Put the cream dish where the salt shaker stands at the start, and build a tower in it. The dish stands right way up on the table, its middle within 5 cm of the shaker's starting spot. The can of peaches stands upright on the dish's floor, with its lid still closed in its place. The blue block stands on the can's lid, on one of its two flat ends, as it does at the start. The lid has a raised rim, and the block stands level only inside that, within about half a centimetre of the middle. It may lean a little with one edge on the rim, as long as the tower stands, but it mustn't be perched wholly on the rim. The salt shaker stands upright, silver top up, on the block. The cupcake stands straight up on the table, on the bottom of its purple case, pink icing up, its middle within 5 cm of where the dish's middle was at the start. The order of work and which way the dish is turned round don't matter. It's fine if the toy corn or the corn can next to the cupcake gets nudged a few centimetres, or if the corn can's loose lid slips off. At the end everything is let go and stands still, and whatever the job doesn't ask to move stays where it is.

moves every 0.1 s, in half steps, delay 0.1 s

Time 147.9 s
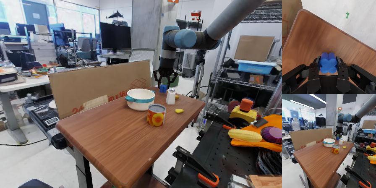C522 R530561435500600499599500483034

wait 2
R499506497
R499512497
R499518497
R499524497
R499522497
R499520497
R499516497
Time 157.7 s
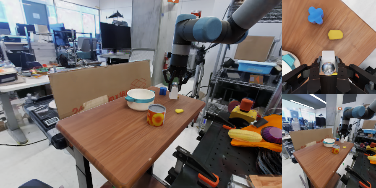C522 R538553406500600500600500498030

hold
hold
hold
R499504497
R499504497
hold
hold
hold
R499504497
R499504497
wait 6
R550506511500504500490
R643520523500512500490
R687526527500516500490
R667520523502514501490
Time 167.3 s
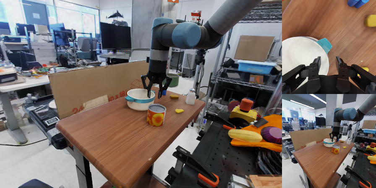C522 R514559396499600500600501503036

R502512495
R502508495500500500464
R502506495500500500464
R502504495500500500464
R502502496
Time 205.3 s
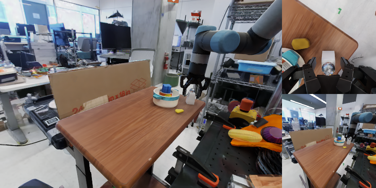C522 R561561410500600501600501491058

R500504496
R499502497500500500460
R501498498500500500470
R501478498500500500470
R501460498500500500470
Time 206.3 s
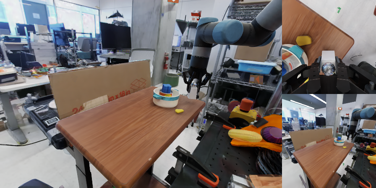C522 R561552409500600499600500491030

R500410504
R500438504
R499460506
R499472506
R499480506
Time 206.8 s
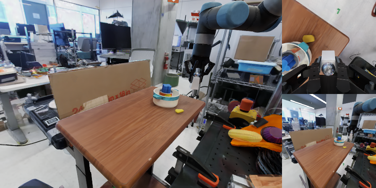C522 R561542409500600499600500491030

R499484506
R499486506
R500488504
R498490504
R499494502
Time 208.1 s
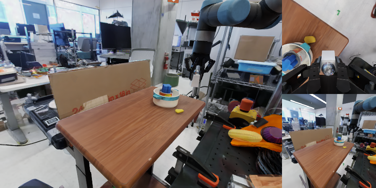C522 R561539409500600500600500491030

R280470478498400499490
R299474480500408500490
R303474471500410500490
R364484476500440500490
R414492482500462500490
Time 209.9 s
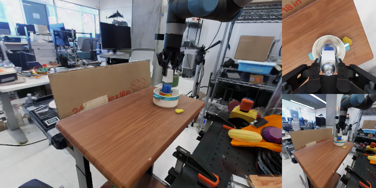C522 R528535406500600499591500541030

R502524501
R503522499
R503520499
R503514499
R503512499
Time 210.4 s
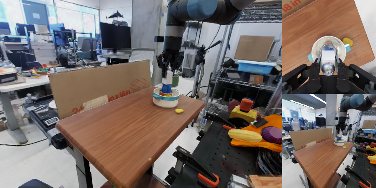C522 R528537406500600500591500541030

R503508499500500500520
R503508497500500500520
R503506497500500500520
R503506497500500500520
R503484497500500500516
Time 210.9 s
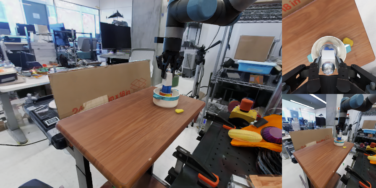C522 R528538406500600500591500542042

R503464499
R503426499
R502390501
R516372483496516498513
R529362464492530499513
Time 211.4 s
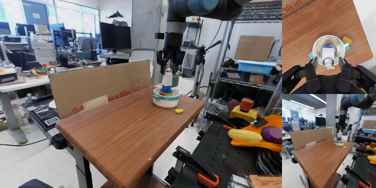C522 R528532405500600499591500541050

R543362447486544496513
R552362435485554495512
R556364431483560495500
R560364428483562495500
R557370429483560495500
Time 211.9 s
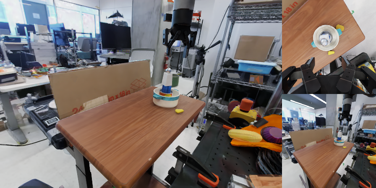C522 R534512398501600492598500521063

R556376433485558495500
R543400447489546495500
R533422460493536497500
R522448475496522498500
R513466486498514499500
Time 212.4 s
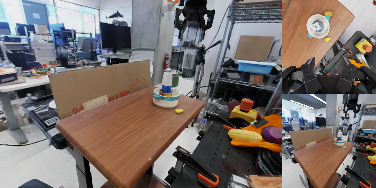C522 R541497388501599484600498494063

R508478492500508500500
R503486497
R503490499
R502490501
R502492501
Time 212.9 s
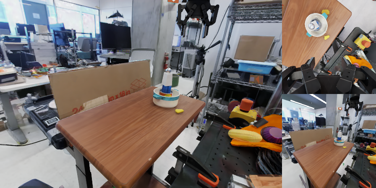C522 R542494387501598483599498490063

R502494501
hold
hold
hold
hold
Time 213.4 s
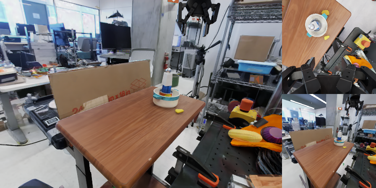C522 R542493387500599483599498489063

hold
R506504496
R528506482501504498500
R558514458502510496500
R593524427504516495500
R624540397505524493500
R648560366508530491500
R659584340509536489500
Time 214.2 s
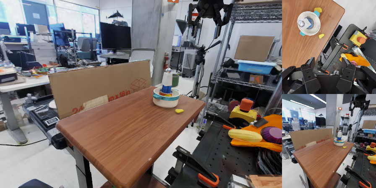C522 R552495380501599485599497483063

R662608320510538487500
R622592357508530491500
R614610349508532491500
R602628346508532491500
R599646338507534488500
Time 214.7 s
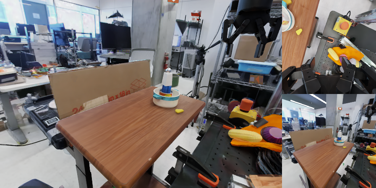C522 R574508357504599490594493466063

R589658340507534488500
R575658354507532490500
R557640379504528491500
R540610408503522493500
R524576441502514495500
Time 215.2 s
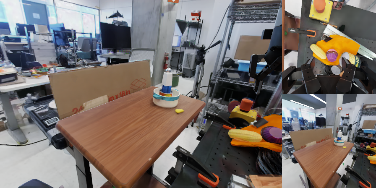C522 R586529335508599493586490451063

R513546464502508496500
R506526481
R505514489
R502510495
R502506496
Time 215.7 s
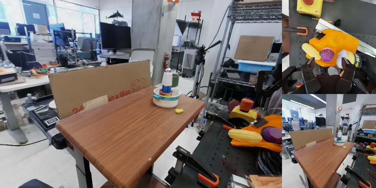C522 R588536329509599494584489446063

R502506496
R501504498
hold
hold
hold
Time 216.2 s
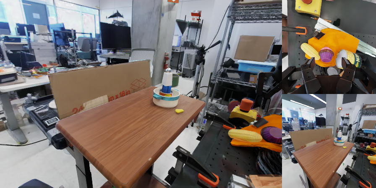C522 R589537329509599493584489446063

hold
R498510499491502507500
R499522497481506514500
R499530497475508517500
R497536497472510520500
R497540497468510523500
R498538499469510521500
R498540499468510523500
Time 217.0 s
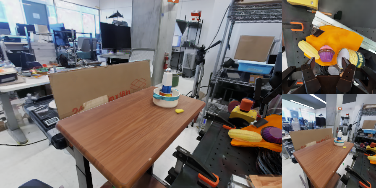C522 R589542328500598481582489444063

R498540499468510523500
R498538499469510521500
R497534501478508516500
R499532502484504511500
R498530504492502508500
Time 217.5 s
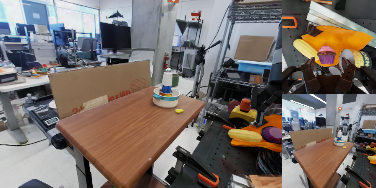C522 R588548327489593465581488442063

R500528504
R499524502
R499520502
R499514502
R500508500
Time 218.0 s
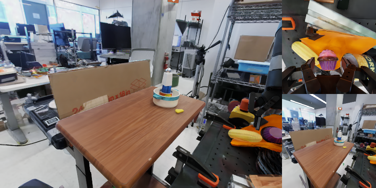C522 R588552328486592463581489442063

R500504500500500500460
R500502500500500500460
R498500499500500500460
hold
R498500499500500500460
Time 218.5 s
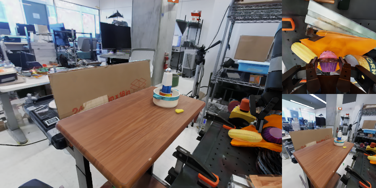C522 R588553328486592463581489442048

R498500499500500500460
R500480500500500500460
R500462500
R476438494514498493490
R455420489529496484490
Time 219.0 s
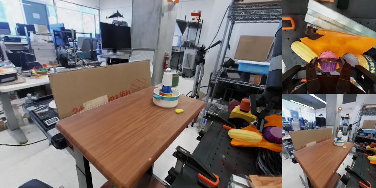C522 R588551327486592463581489442048

R438414486537496479490
R429412482543496475490
R439426484539496480490
R451440487531496483490
R468460493522498490490
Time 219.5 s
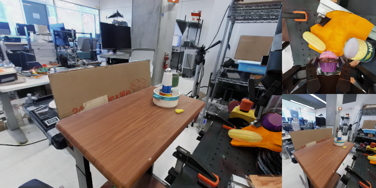C522 R580540325496598479581490442048

R482474496513498495490
R489484500508500497490
R495488502
R498492504
R500492504
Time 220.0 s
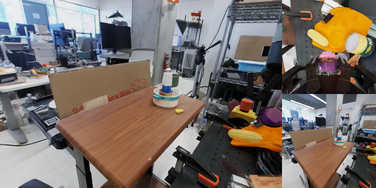C522 R577536324500599485581492442048

R500494504
R501496503
hold
hold
hold
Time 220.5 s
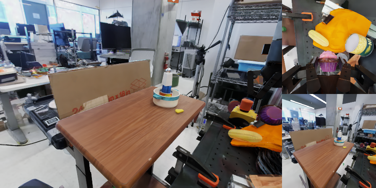C522 R577535324500599487581492442048

hold
R498498505
R494488519501498498490
R487474545503498497490
R475458577505496493490
R459446609508496492490
R438440643510496491490
R410442670513494490490
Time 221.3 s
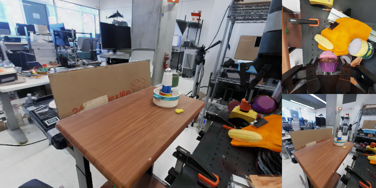C522 R574531332502599489581491442048

R380454694516494489490
R347474710517494490490
R371488666514496493490
R342510667514496493490
R316534662515496496490
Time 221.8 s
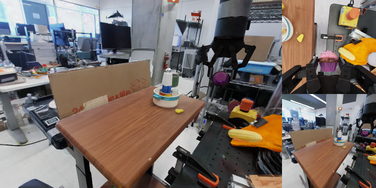C522 R558524360508600496583492444048

R280560664517494496490
R318556626514496497490
R299578615514496497490
R289596598516496498490
R273614584515496500490
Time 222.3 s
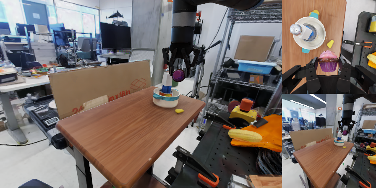C522 R530530382510599504584494446048

R320596561513496501490
R326602544513496501490
R341602529511498500490
R356598520508498501490
R384582511506498501490
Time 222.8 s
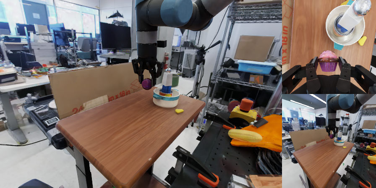C522 R502544392509599512585498447048

R421558505
R454538502
R477522499
R489514500
R495510498
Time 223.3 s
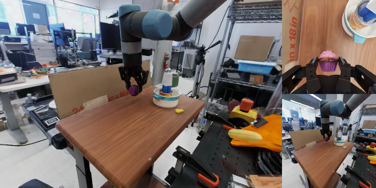C522 R490552393509599514585500448048

R498508499
R499506497
R501502498
hold
hold
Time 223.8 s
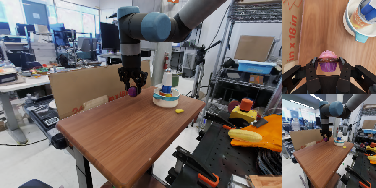C522 R490553393509599514585500448048

hold
R502504501514498493490
R502512501525496487490
R502518501537494481490
R503524499545492478490
R503526499548490475490
R503526499551490474490
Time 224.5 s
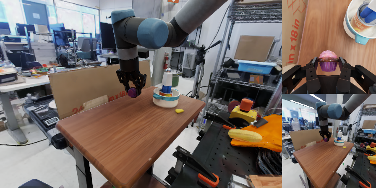C522 R490555393515595528586501450048

R502526496551490472490
R502526496551490472490
R502526496551490472490
R502526496551490472490
R502526496551490472490
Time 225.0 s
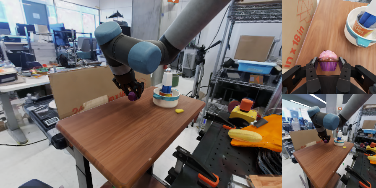C522 R490559393525581553589502455048

R502526496551490472490
R502526496538492477490
R502528496526494485490
R502524496513496490490
R502520496507498494490
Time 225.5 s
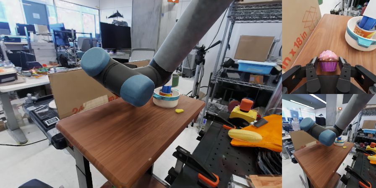C522 R490562393531564571591500459048

R501514498
R501510498
R500506500500500500524
R500506500500500500524
R500504500500500500524
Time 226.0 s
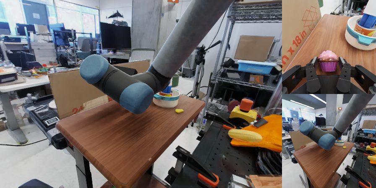C522 R490564393532562572591500460048

R500504500500500500524
R500502500500500500520
R500502500500500500505
R500488500
R500476500
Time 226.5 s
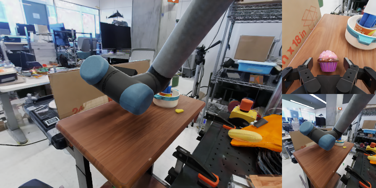C522 R490565393532562572591500460071

R499474502486500507500
R499474502473500512500
R501478503460500517500
R503480503451500522500
R504482502448500523500
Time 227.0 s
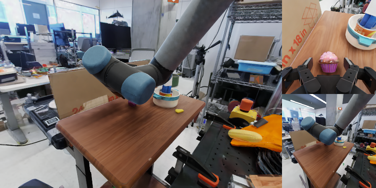C522 R490563393529569566592499460072

R504482502446500524500
R504482502445500526500
R504482502445500526500
R503480503445502526500
R503478503445502526500
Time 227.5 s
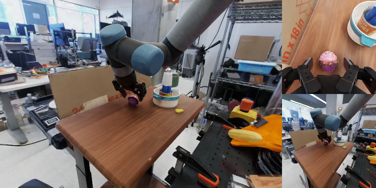C522 R490562393520588543592499460072

R501478503445502526500
R500478504445500526500
R500476504445500526500
R500476504445500526500
R502478505458500521500
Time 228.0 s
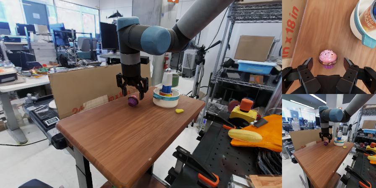C522 R490560392508599515592499460072

R502480505471502516500
R502484505484502511500
R502486505493502506500
R500488504
R500488504
